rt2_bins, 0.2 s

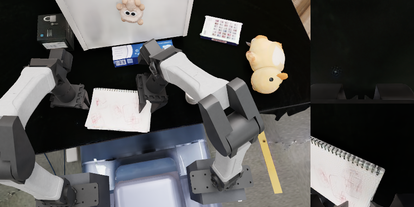R 246 -32 55, -11 41 -91, 1 -91 -41, 40. L 290 171 38, -5 4 -100, 98 -21 -5, 12. Camera 3 -48 830, 32 -2 -95, -11 -99 -2

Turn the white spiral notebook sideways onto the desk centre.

0 132 116 125 132 126 150 120 119 115 127 128 130 147 214
